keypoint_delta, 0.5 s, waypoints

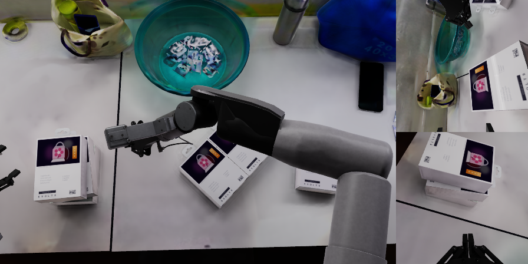R -178 854 256, -68 74 -2, -24 -19 95, 0. L -447 797 194, 45 45 77, 5 85 -53, 70. Camera 1021, 0 95 32, 100 0 0

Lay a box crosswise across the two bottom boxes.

R422484464482481488488488490 L500500500
